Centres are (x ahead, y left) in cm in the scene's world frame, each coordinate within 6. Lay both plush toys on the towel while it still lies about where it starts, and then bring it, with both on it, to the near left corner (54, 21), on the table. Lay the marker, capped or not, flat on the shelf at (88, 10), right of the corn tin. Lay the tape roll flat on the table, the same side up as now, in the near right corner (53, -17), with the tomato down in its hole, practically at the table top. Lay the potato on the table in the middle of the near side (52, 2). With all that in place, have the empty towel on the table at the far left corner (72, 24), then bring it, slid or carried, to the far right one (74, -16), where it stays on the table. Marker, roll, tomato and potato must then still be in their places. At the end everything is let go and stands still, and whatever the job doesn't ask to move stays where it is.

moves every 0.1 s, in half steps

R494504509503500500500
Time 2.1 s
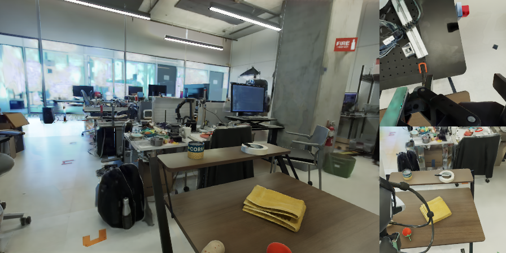C510 R573508290499594466405488469090e655401235

R490506516504498501500
R477516541513496501500
R464524563520494503500
R454532581525492502500
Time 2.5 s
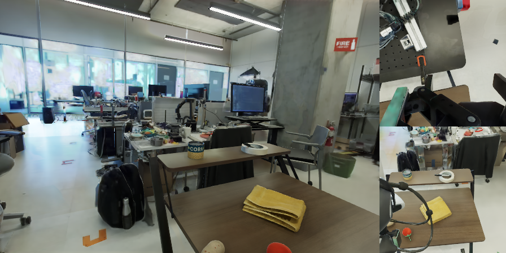C510 R570510294498596472406489468090e654401237

R450536588525490502500
R452536590525490502500
R452534593525490502500
R452534595525490502500
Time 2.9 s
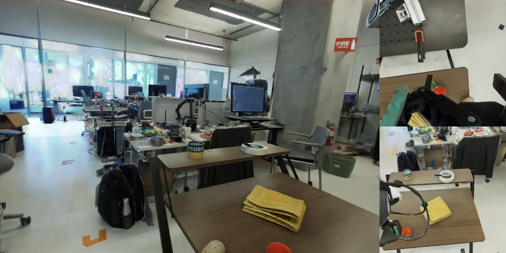C510 R563515306497599484408491463090e648400243

R450532594525492502500
R450532594525492502500
R449534595527492501500
R449532593527494501500
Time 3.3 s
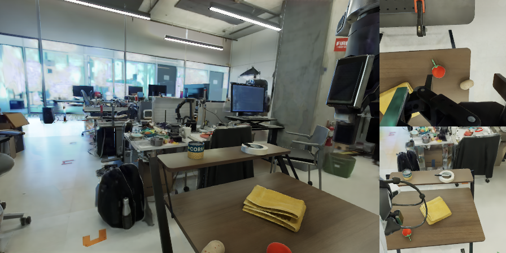C510 R557520318495600497410494457090e642400251

R447534591527496504500
R447532588524496504500
R452530584524496504500
R461522568517498503500
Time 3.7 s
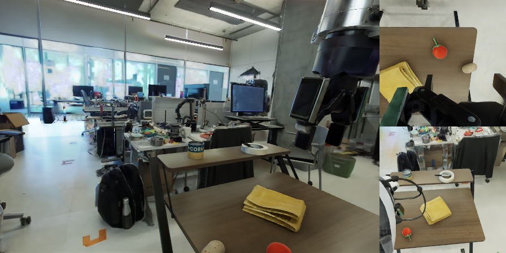C510 R551524329493599509412498453090e637402259

R465520558516498501500
R470514551514500503500
R472512546514500503500
R477510541511500503500
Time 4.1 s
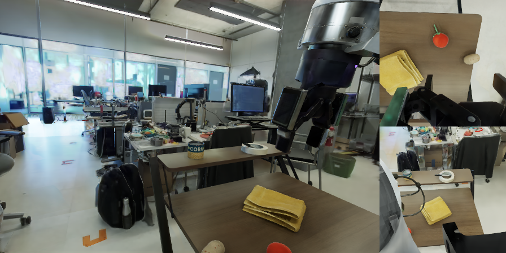C510 R547527335493599515413501451090e634403264

R481508537510500501500
R483506534509500503500
R485506533509502503500
R488506533509502503500
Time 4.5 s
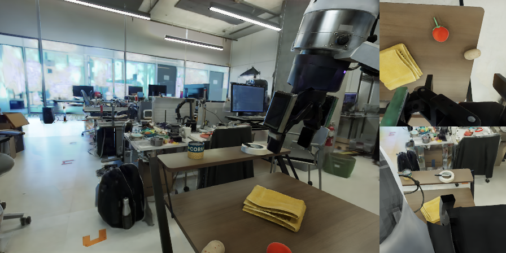C510 R545528338492598518413502450090e632404267

R489506531509502503500
R492504528507502501500
R495502523506502503500
R496500518
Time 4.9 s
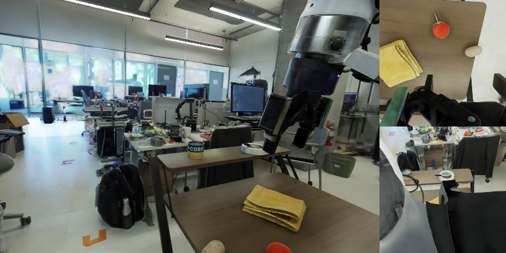C510 R543529340491598520413502450090e631405268

R497500517
R499500516
R500500517
R500500514
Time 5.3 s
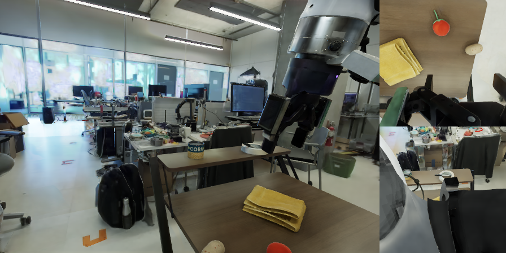C510 R543529341491597521413502451090e631405268

R500500508
R499500504
hold
hold
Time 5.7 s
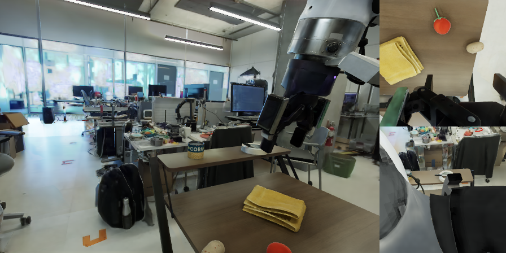C510 R543529342491597521413502451090e631405269

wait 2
R501510499499498499500
R504518499497498497500
R510548498493494496500
R517572500490490493500
R520592503486486492500
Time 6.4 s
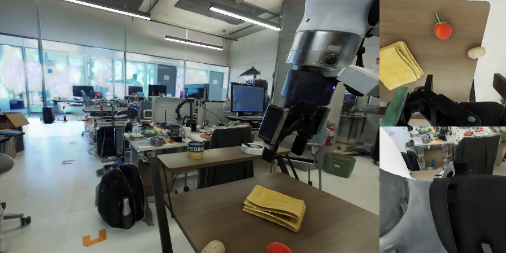C510 R545535341493598518413503450090e629407272

R520602505484484490500
R518602507484484493500
R514600508484482493494
R514596508484482493494
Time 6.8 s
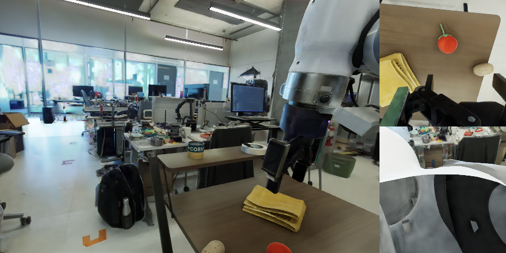C510 R548550341496599510416502446086e625412281

R513588507487482493500
R509566508490486496500
R507556507491486497500
R506546506493488496500
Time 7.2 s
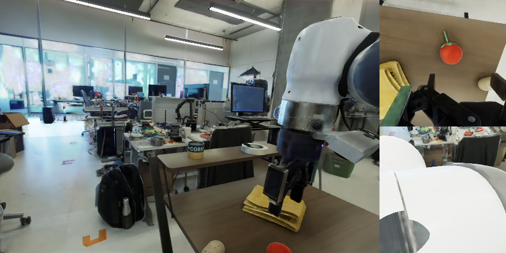C510 R550561341498600504419501442084e622417288

R506540506493488496500
R507534504494490497500
R507530504494490497500
R507524504494490497500
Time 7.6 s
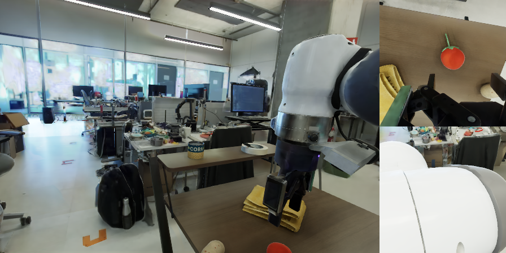C510 R551566342499600502420501440084e620420292

R507516504497492497500
R506514503497492497500
R507514501497492497500
R507516501497492497500
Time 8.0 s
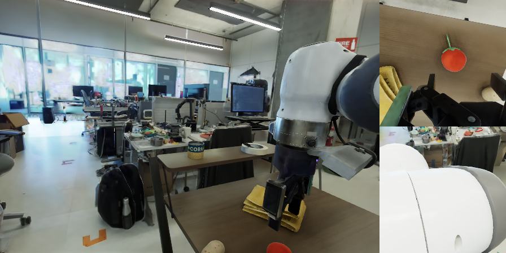C510 R551568342500600501421500439084e620422293

R509514503497492497500
R507510501497492497500
R506506503499492499500
R506502503499492499500
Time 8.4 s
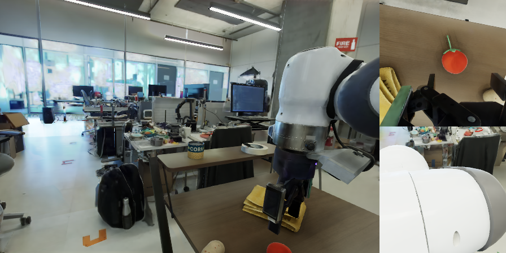C510 R551570342500600500421500439084e619423294

R506500503499494499500
R507498501499494499500
R506498500
R504498499
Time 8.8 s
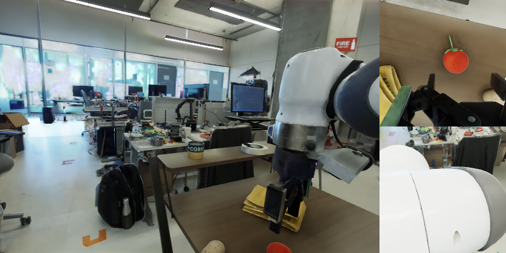C510 R551570342500600500423500437084e619423295

R503498497
R503498497
R503498497
R503498497
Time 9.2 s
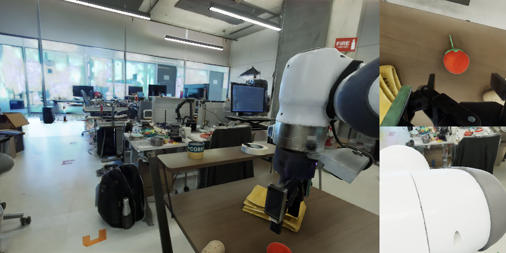C510 R552570342501600500423501436084e619423295

hold
hold
hold
hold
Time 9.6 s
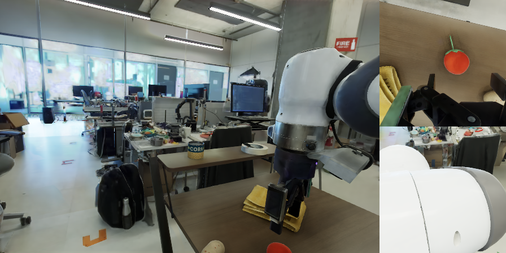C510 R552570342501600500423501436084e619423295

R499506499
R499516499
R496540499
R494566497
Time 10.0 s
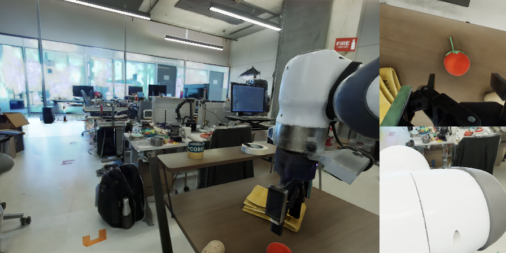C510 R553572342502600499423500437084e619424295

R490582499
R484588502
R482576504
R482566507506498503500
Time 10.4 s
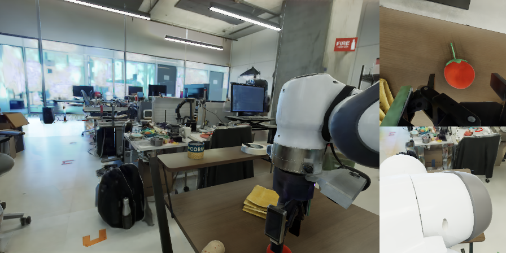C510 R553582341502600496422499437084e615429299

R485554510506498503500
R485544510507498501500
R486538509509500503500
R486534509509500503500
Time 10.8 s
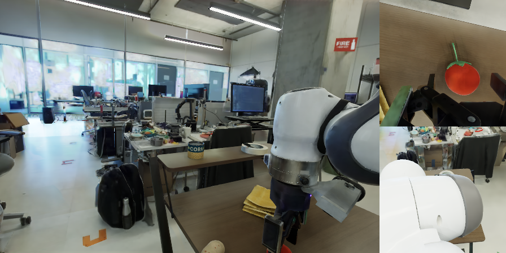C510 R553587341502600496423499436084e613433301

R486528506507500504500
R487526504506500503500
R489528506506500503500
R489528506507500501500
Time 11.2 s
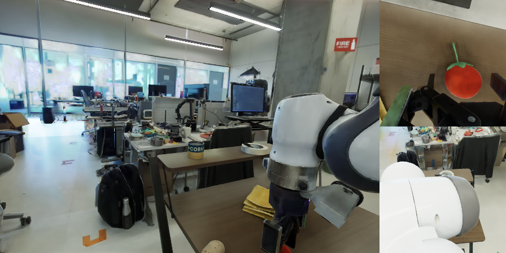C510 R552590341502600496423499436084e612435302

R490524504507500501500
R490520504507500501500
R489514503507500504460
R487510504507500504460
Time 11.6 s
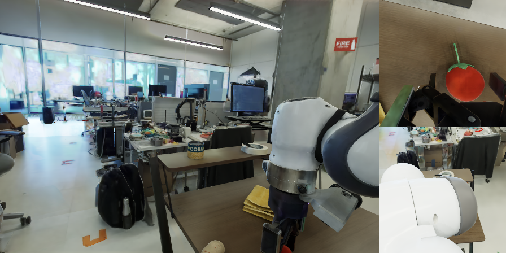C510 R552591341502600496423499436076e611436303

R489510503507502504460
R492510503506502503460
R493510502504502501460
R496508499503502500460
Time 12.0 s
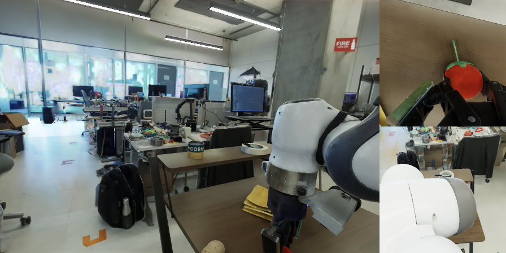C510 R551592342501600499423500436044e611437303

R497504500503502500460
R497502500501502501460
R499502499500500500460
hold
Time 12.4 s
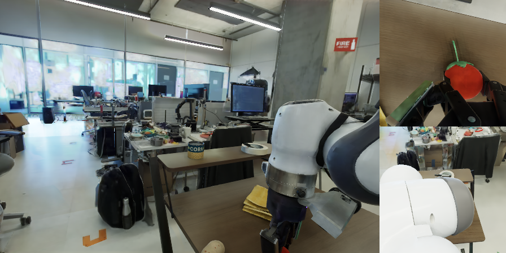C510 R551592342501600500423500437044e610437302

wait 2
R501488499
R501476499
R503442500
R503406500
R513380530
R528366555
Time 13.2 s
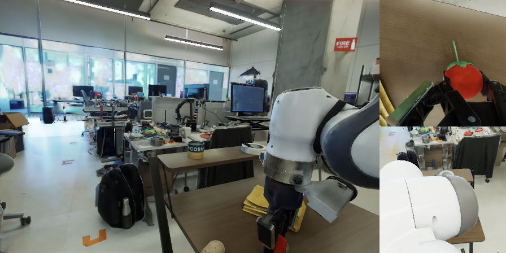C510 R549584346500600502423501437044e612433301

R542392574
R546428581493498499490
R544462581493498499490
R528482555492496500490
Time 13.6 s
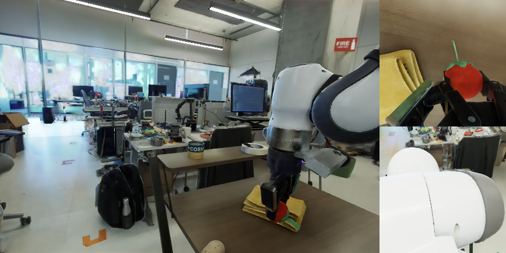C510 R556574360502600503422503438044e619429301

R519490555492496500490
R514494561490496502490
R515494573490496502490
R512496562492496503490
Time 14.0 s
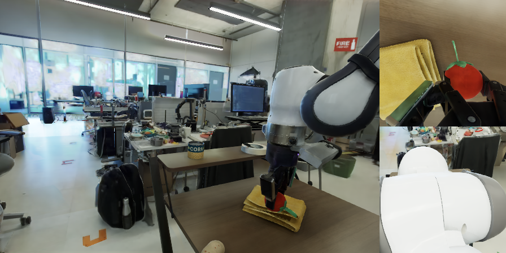C510 R559573370502600503422504438044e621431304

R515496568492496503490
R517496572492496503490
R518494579490496502490
R514494563490498502490
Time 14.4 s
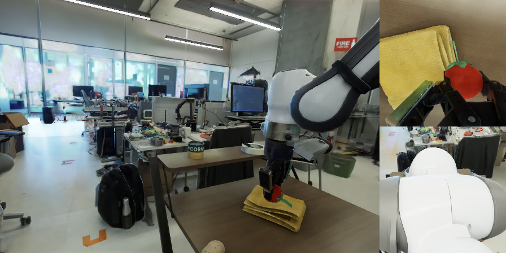C510 R563574381502600503422504437044e622436309

R514498569492498503490
R514502572492496503490
R511502558492496503490
R509516551492496503490
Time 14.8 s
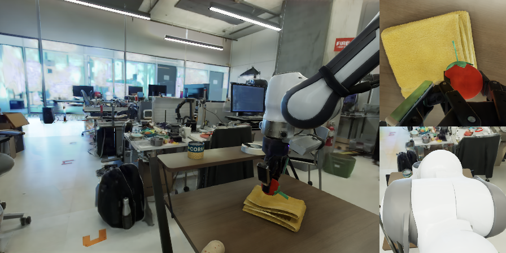C510 R566575391503600503422504438044e623441312

R506528540492496503490
R500526525490496504490
R497530514490496504490
R496528507490496504490
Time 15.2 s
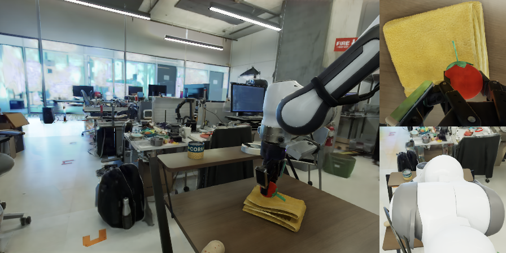C510 R566580395503600503422504437044e623446315

R497524503492498503490
R497520503493498504490
R497512500493498504490
R496508501494496503490
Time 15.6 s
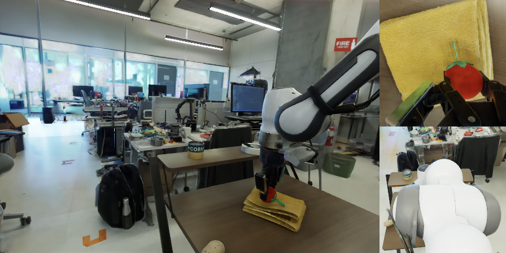C510 R567585396503600501422503438044e622450317

R496508501496496504490
R496508501496496504490
R496510501496496504490
R496506501496496504490
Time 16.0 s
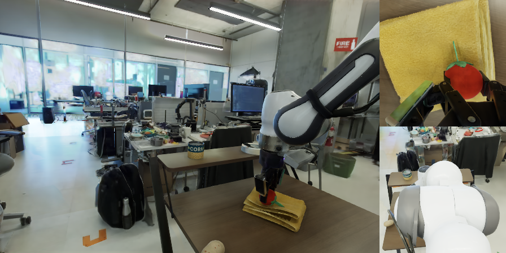C510 R567586396503600501422503438044e622451318

R494502503496496504490
R494500500496496504524
R496500499496496504524
R496500499496496504524
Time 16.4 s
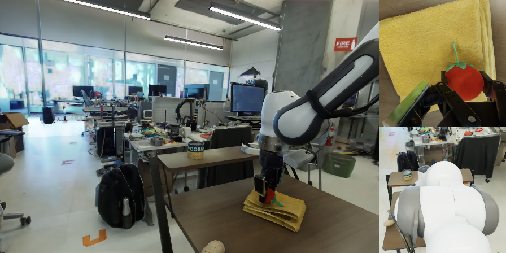C510 R567587396503600501422503438056e622452318

R496500499496496504517
R496496501497498503507
R496492501
R497492500
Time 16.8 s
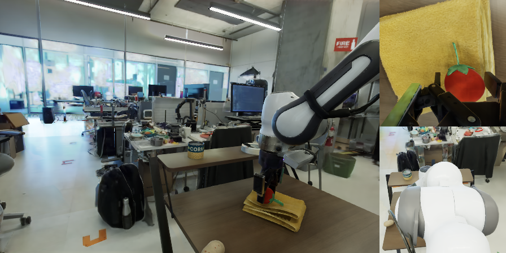C510 R566587396501600500423501437068e622452318

R500494497
R501496496
R501498496
R503498494
R504498496
R504498496
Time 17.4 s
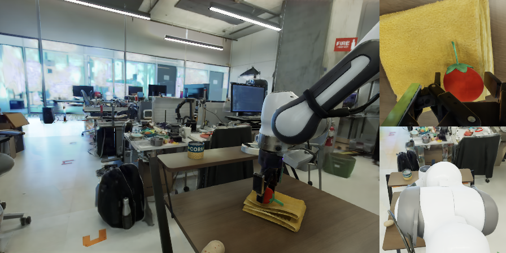C510 R566587396501600500423500436068e622452318

R503498497
R503496497
R501496499
R501496499
R501486499
R501474499
R500444497
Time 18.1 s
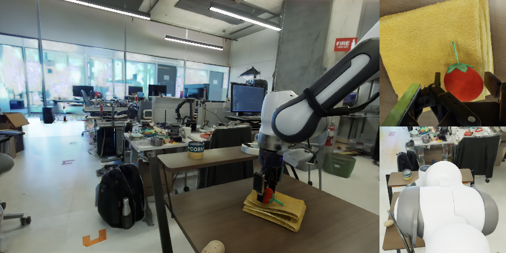C510 R566585396501600499423501437068e622451317

R499418496
R487408479499508501500
R475408462499514501500
R464432442499530501500
